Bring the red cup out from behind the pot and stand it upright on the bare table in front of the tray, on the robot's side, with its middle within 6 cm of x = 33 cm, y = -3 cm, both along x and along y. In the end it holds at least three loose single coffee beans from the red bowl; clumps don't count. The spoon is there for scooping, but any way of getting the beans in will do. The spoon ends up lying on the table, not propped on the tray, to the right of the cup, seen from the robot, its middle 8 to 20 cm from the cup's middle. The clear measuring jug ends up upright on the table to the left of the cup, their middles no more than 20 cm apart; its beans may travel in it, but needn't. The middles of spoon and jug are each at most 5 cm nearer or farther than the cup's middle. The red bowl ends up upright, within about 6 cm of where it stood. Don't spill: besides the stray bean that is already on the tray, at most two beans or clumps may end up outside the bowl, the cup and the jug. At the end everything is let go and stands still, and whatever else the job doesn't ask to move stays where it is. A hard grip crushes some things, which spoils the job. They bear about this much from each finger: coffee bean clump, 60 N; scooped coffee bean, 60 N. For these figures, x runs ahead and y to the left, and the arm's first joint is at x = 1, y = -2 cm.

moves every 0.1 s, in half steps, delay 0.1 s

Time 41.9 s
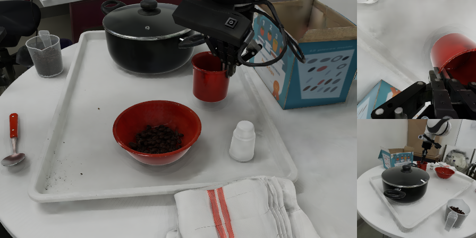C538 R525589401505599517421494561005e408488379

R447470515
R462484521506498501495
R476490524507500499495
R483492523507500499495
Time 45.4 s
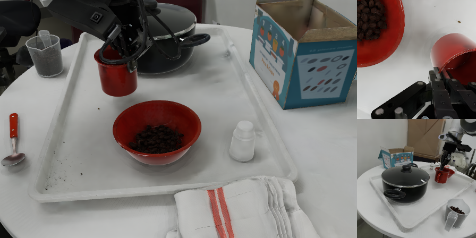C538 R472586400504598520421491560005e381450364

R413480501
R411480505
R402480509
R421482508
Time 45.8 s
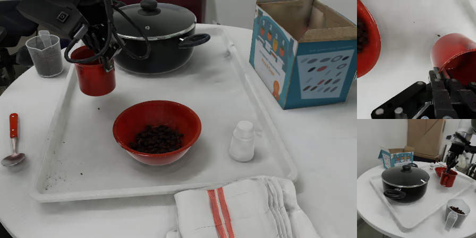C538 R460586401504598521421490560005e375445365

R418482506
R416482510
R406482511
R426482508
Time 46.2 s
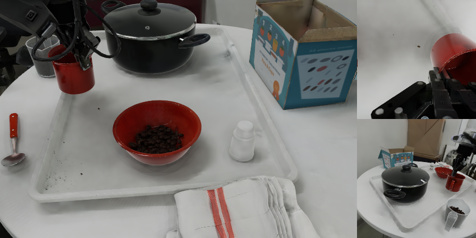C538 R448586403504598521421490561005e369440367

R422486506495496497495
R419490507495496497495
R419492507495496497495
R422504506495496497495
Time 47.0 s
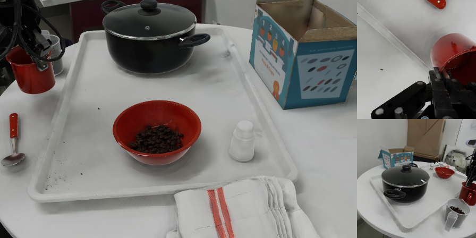C538 R426589405502598521422488562005e363434371

R491522500494494494495
R499518502496494495495
R503516504496494495495
R504516505497494496495
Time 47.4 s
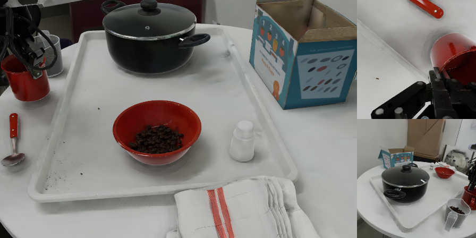C538 R423593404503598520422490562005e367435372

R505516507497494496495
R507514508499494497495
R508514511499494497495
R510514510501494498495
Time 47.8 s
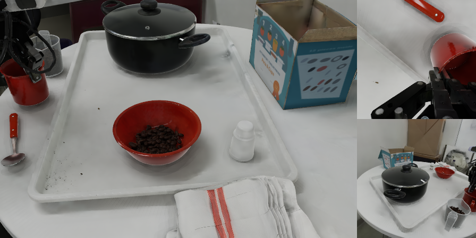C538 R422595404503598519422491562005e369436373

R513512509501494498495
R513508509501494498495
R516506508500494496495
R514504508500494496495
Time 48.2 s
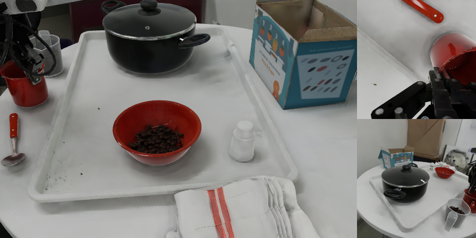C538 R422596404503598519422491562005e370436374

R514504508499494497524
R513504509501494498524
R511504508501496498522
R509504505501498498512
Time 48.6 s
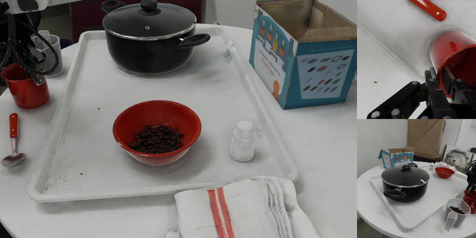C538 R423596405504598519421492560025e371437374

R504504502
hold
hold
hold
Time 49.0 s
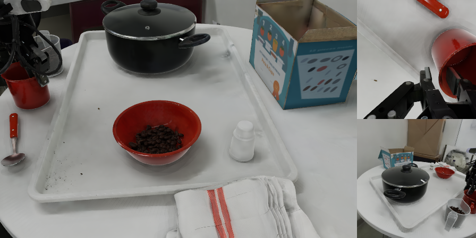C538 R424597405504598519420492560029e372437373

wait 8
R498478499
R497456501
R499430497
R495410488496502503500
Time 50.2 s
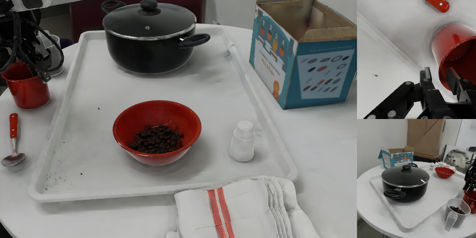C538 R426593407506598521421492561029e368436372

R504414471493508505488
R511428458492514507488
R531460451490524510491
R551482450490532510500
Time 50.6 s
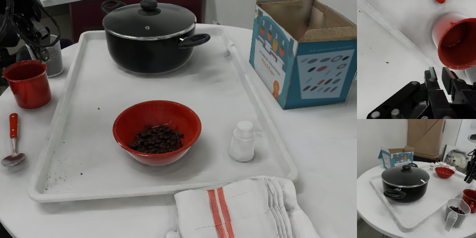C538 R429582404507598519426492567016e359431373

R550492461492528507500
R563498463494532508500
R571504461493536510500
R564506464495534509500
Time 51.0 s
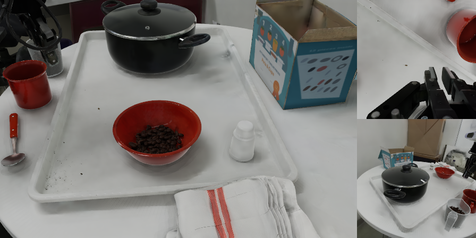C538 R438582398507599515438493579016e361431375

R573510464497536510500
R577514466497540510500
R568516470499536511500
R573518469499536511500
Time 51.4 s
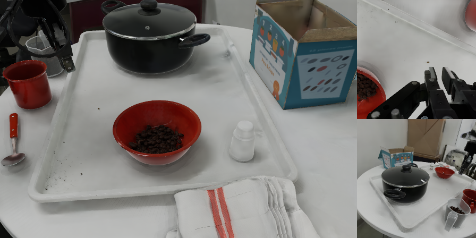C538 R447582392508599511452494588016e366433376

R578520464499540511500
R569520469500534509500
R572522466499536511500
R576524463499540511500
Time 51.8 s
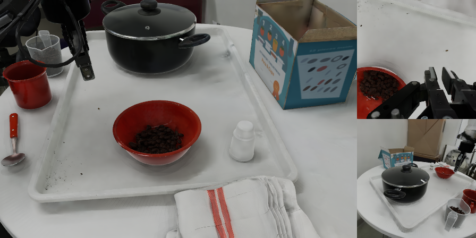C538 R457583387507599508470495595016e373437375

R567522468497534510500
R572524466497536510500
R576526463497540510500
R567524468499536511500
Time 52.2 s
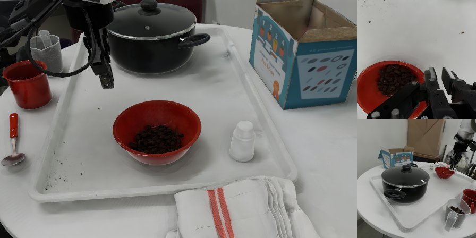C538 R469585382507600504491496600016e380442375

R572526463499536511500
R576528463498540512500
R567526468499536511500
R568526470499532511500
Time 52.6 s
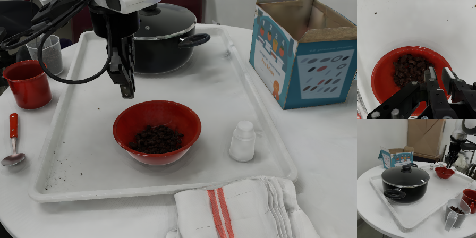C538 R480587376505600501509499600016e386448375

R561526474502526510500
R556526475502524510500
R548526478504520509500
R541524483504516509500
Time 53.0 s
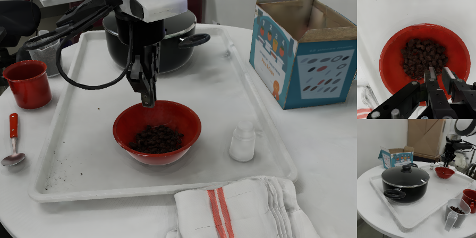C538 R489588371504600498521501598016e391453375

R532522487505512507500e529540504
R524520493505508507500
R518518496505506507500
R514516496505504507500
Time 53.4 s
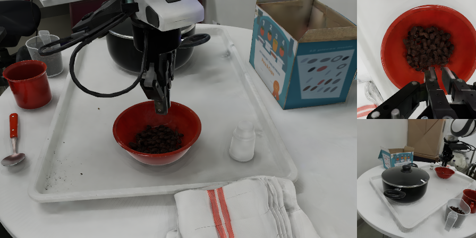C538 R493590369503600498525501597016e394457375

R512516495505504507500
R510516494505504507500
R506516497505504507500
R502516501505504507500
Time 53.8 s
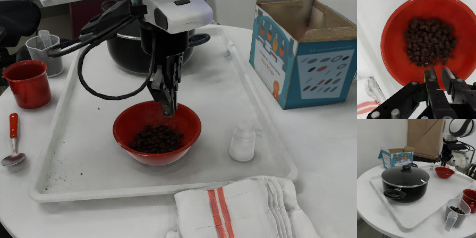C538 R496590368504600498526501596016e396459375

R498514504505502507500
R493514505505502507500
R491512504507502508500
R491512504507502508500
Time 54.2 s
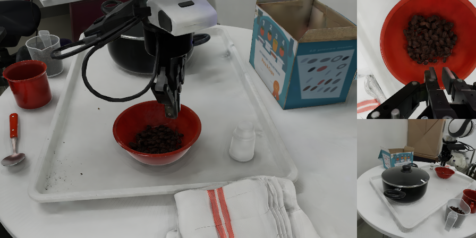C538 R497591368504600498526501596016e396460375

R491512504505502507500
R494510503503500506500
R495508504
R499504502
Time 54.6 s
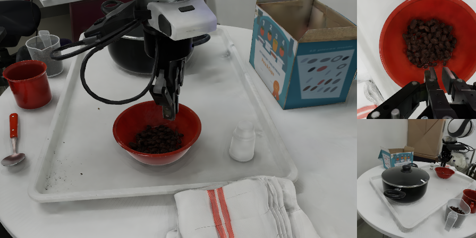C538 R496592368501600499528500596016e397461375

hold
hold
hold
hold
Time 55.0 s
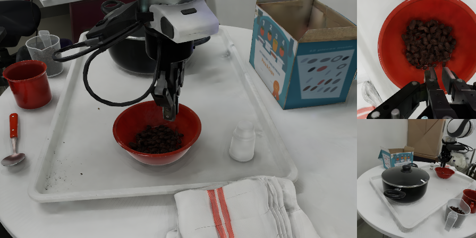C538 R496592368500600500527500596016e397462375

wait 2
R497516501
R498534499
R500552500
R504560500
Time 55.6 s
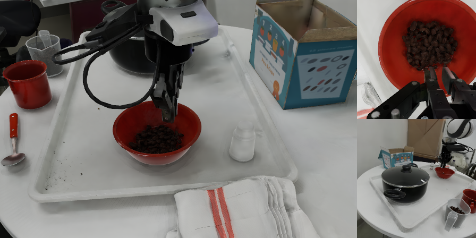C538 R495595368498600500527501596016e398463375

R510558498
R513550498
R514542496
R514534496
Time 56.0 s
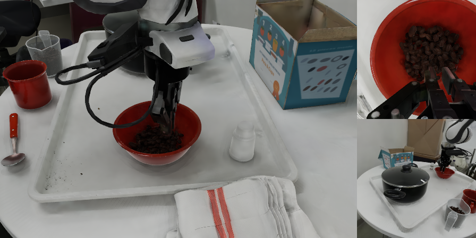C538 R494603368497600501528500596016e400468375

R514528496
R514524496
R512522495
R511520497498500495500
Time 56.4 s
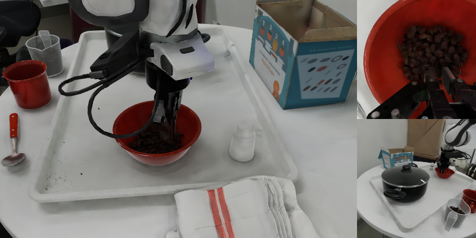C538 R495606368497600501528500596016e401470375

R509518496498500495500
R509516496498500495500
R509512496498498495500
R509510496497498494500
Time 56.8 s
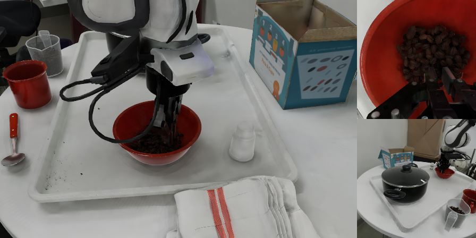C538 R495608368497600501528499596016e402472375

R509508496497498494500
R509506496497500494500
R509506496
R508506498
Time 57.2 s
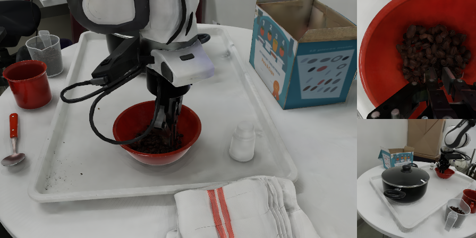C538 R495608368498600501528499596016e402472375

R505506498
R503504499
hold
hold
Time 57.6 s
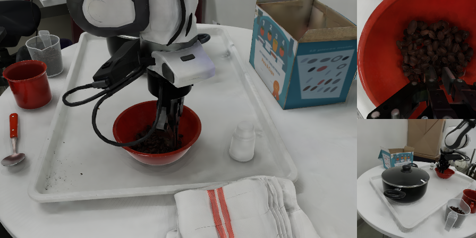C538 R496609368500600500527500596016e402473375

hold
hold
R497500501502500501483
R497500501502500501483
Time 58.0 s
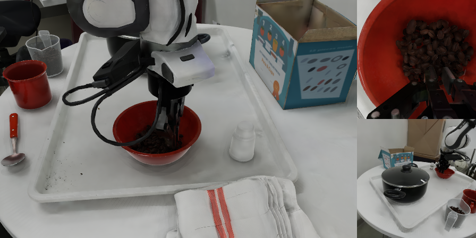C538 R496609368500600500528500596015e402473375

R497500501502500501487
R497500501502500501493
R497500501502500501493
R497500501502500501493
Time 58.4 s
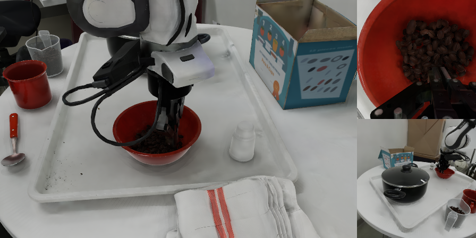C538 R496609368500600500528500596007e402473374

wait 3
R498498504
R498484504
R498470504
R498444504
R497420501
R495402502
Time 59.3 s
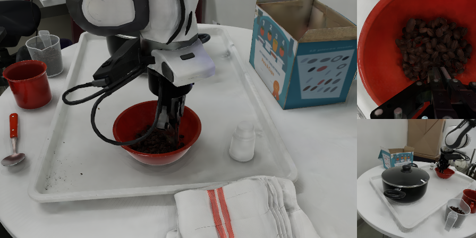C538 R497606368501600501529499596007e401471374

R490394502
R485418503
R480446503
R480470503
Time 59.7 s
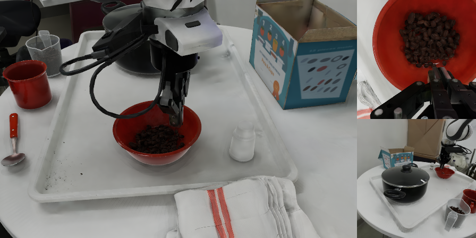C538 R498594367501600500529500596007e399465374

R482484504
R485488503
R487486502
R490484502
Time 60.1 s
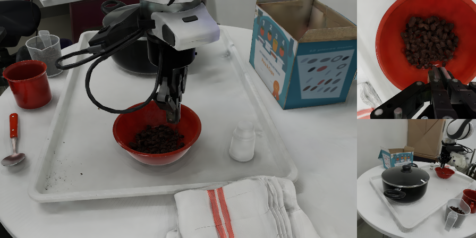C538 R497594368501600501529499596007e398463375

R493486501
R496490500
R498496499
hold
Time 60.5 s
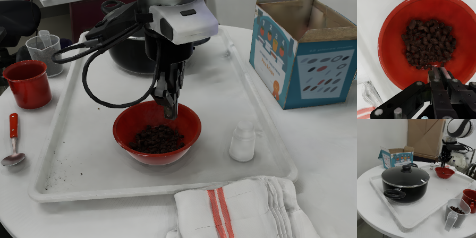C538 R496592368500600501528499596007e397462375

R501504498
R501506498
R503504499
R504504497
R504504497
R504504497
R504504497
R504502500
R504502500
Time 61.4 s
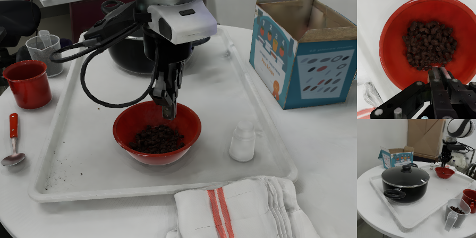C538 R495592368500600501528500596007e397461375

R504502500
R482494513
R457486525
R432480539498496499493
R412470546
R400462547498496499493
R394462546498496499493
